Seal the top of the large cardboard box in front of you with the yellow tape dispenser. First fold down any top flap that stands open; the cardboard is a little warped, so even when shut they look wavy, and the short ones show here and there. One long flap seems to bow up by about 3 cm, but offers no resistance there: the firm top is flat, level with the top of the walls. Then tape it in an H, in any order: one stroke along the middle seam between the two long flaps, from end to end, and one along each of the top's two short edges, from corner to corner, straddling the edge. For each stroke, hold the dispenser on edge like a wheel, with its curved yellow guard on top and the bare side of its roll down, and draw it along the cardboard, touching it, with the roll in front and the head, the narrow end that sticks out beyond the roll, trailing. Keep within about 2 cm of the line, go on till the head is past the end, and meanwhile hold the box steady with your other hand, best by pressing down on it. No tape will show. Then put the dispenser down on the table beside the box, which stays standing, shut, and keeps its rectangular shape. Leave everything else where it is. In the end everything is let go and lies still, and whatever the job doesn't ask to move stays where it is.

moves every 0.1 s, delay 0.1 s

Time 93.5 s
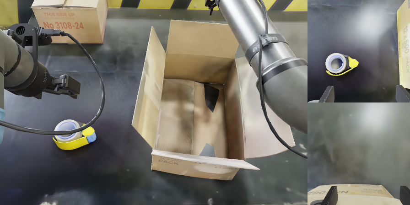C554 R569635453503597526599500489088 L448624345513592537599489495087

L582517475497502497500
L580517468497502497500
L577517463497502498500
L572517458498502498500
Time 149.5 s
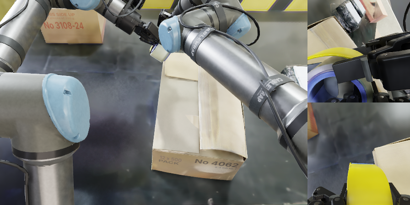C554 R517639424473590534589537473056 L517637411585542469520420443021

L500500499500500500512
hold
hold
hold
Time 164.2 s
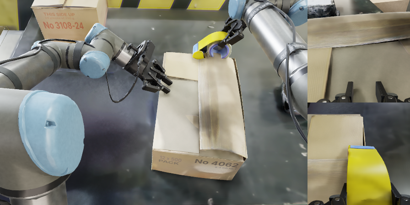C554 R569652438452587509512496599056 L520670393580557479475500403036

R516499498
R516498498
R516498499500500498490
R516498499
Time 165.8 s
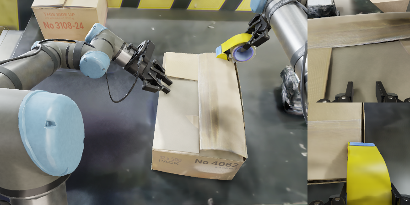C554 R592652435461592508512496599056 L520670393580557479475500403036

R516500498500500497490
R516502498
R516503499
R517504498500500498490
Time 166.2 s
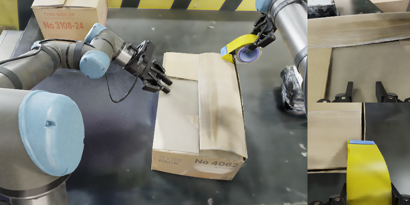C554 R597652434464593508512496599056 L520670393580557479475500403036

R515505499
R516505498499500498490
R515505498
R516504498500500498490
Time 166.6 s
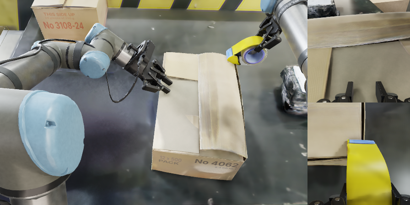C554 R603654434465593508512496599056 L520670393580557479475500403036

R516505499
R516505498500500498490
R515503498500500498490
R510502499
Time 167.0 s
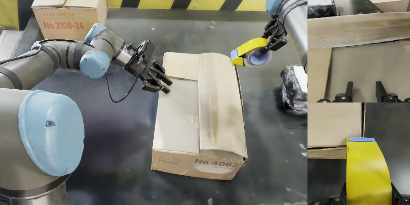C554 R609655433467594508512496599056 L520670393580557479475500403036

R507496498500505499490
R505490496500511500490
R505486494500514500490
R505485494500514500490
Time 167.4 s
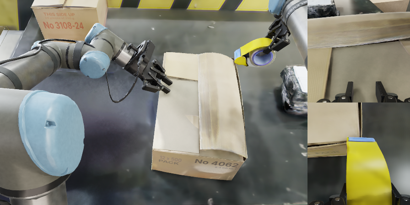C554 R611654432469594510520496598056 L520670393580557479475500403036

R504485494500513500490
R504485494500514500490
R504485494500514500490
R505485494500514499490
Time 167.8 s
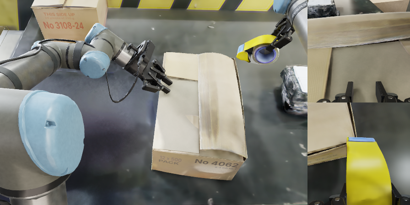C554 R613649430471594515536496593056 L520670393580557479475500403036

R503490495500509499490
R502495498500503500490
hold
hold
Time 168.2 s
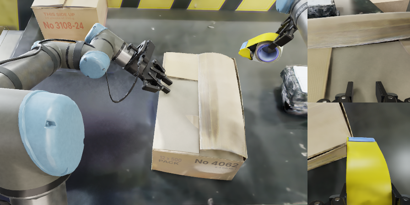C554 R614646429473595518545496589056 L520670393580557479475500403036

hold
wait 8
R499500500500501499490
R496501501499503499490
R491501502499505499490
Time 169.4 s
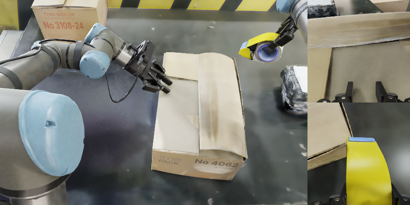C554 R614646429473595517546497589056 L520670393580557479475500403036

R486501504498508498490
R482502506497510497490
R479503507496513497490
R476503508496515497490
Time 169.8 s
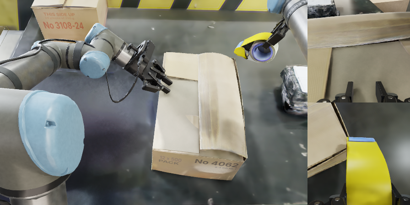C554 R610647430477596517553498585056 L520670393580557479475500403036

R473505508496517496490
R470504509496519495490
R467503509497520495490
R465503509498521495490
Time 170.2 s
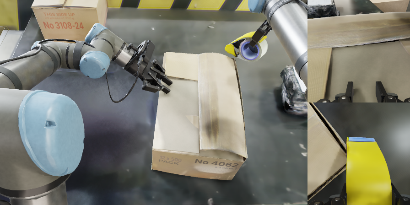C554 R599648433486598516572499570056 L520670393580557479475500403036

R464503509499522495490
R464502509500522495490
R463501508501522495490
R463500507503522495490
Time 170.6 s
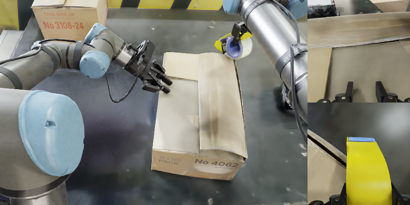C554 R587649436496598517586495550056 L520670393580557479475500403036

R463499507504522495490
R464499506504521496490
R465498505504520497490
R467498504505519498490
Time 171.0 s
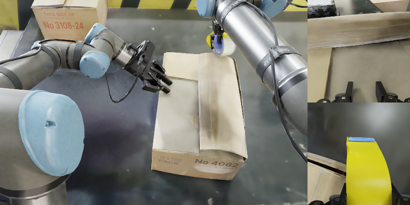C554 R572648439508597521597487521056 L520670393580557479475500403036

R469498503505517498490
R473497503505515498490
R477498502505512499490
R481498501504510499490
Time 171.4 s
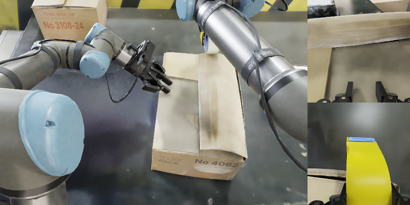C554 R562647441516596524599484499056 L520670393580557479475500403036

R485499501503507500490
R491498500502505500490
R496500501
hold
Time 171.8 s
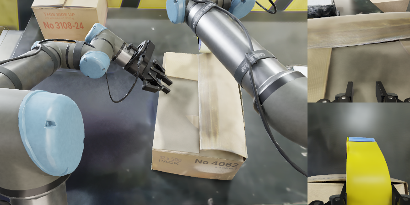C554 R557647441518595526598484490056 L520670393580557479475500403036

hold
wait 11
R500504496
R500509492
R499510488
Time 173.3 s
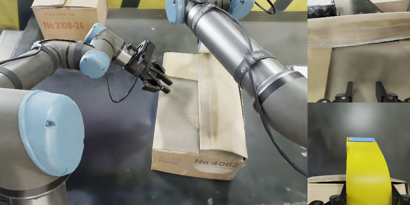C554 R557648440518595526598484490056 L520670393580557479475500403036

R499506486498501500490
R499503485497501500490
R499502483496501500490
R498501483497500501490
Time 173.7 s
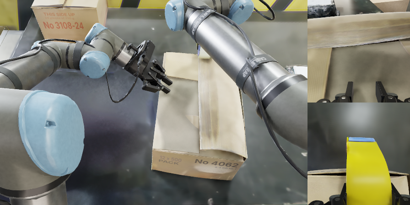C554 R556651436519595524598483489056 L520670393580557479475500403036

R498502483497500501490
R499502483497501501490
R499502483497501500490
R499502483497501500490
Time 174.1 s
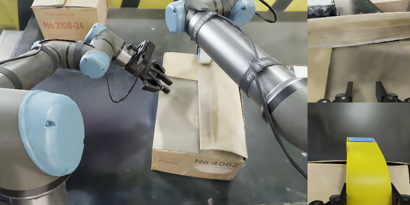C554 R555651430518596520598484489056 L520670393580557479475500403036

R499502483496500500490
R499501483497500500490
R499500483497500500490
R498500482
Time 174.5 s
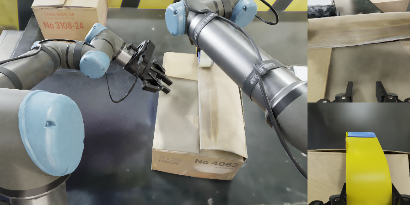C554 R555652424518597516598483490056 L520670393580557479475500403036

R498500483498501501490
R498500482
R499500484498501501490
R499500483
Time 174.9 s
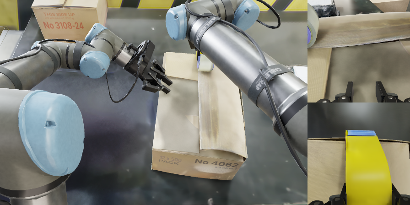C554 R554652418518597514598484489056 L520670393580557479475500403036

R499500484498500500490
R499500482498500500490
R498499483
R498499482498501500490
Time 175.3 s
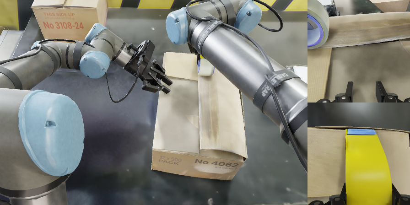C554 R553652412518598512598484490056 L520670393580557479475500403036

R498499483498501500490
R499500483497501500490
R499500483
R499500483498500501490
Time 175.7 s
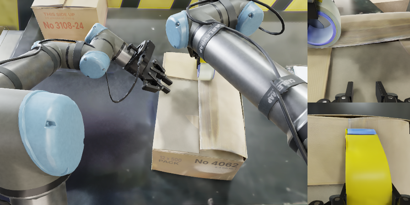C554 R553652407518598509598483489056 L520670393580557479475500403036

R499500483
R499500484498500501490
R499500483
R499500483498501500490
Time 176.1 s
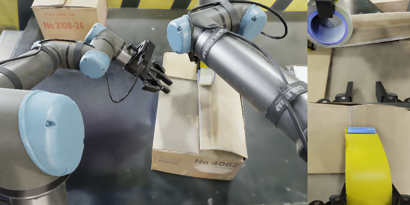C554 R552652401517598507598484489056 L520670393580557479475500403036

R499500482498501500490
R498499482497500500490
R499500483
R499500483498500500490
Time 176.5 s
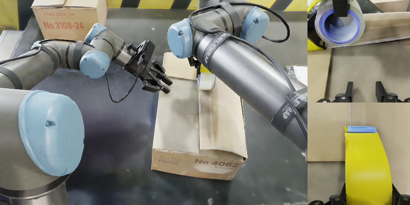C554 R551652395517598505598484490056 L520670393580557479475500403036

R499500483
R498500482498501500490
R499500483
R499500484498501501490
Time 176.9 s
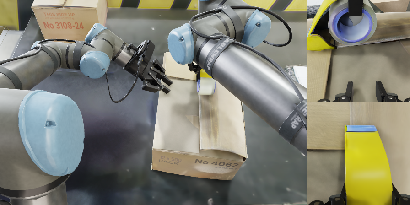C554 R551652389517599503598483489056 L520670393580557479475500403036

R499500483498500501490
R499500483497500500490
R499500483
R499500483498501500490
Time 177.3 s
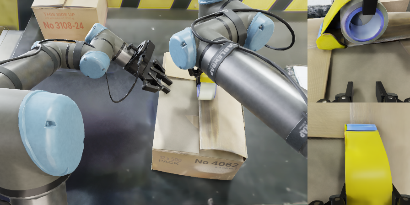C554 R550652383517599500598484490056 L520670393580557479475500403036

R499500482
R499500482498501501490
R499500483498500500490
R499500483497500500490
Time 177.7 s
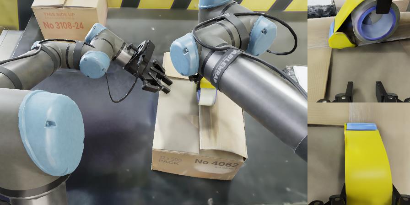C554 R549652377516599498598484489056 L520670393580557479475500403036

R498500483
R498500482498501501490
R499500483
R500500483498501500490
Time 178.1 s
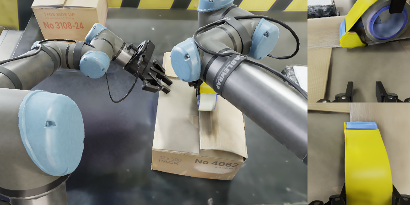C554 R548652372516599496598484489056 L520670393580557479475500403036

R499500484498500500490
R498500483497500500490
R499500482
R499500482498501500490
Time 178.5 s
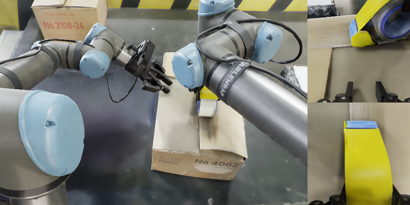C554 R548652366516599493598484490056 L520670393580557479475500403036

R499500483
R499500483498501500490
R499501483498500500490
R499501482497500500490
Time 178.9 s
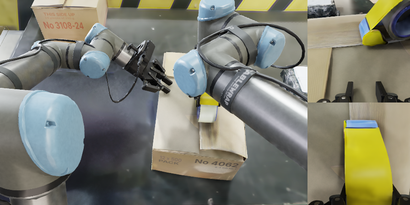C554 R547652360516598491598484489056 L520670393580557479475500403036

R499500483
R499500483498501501490
R499500483498501501490
R499500483
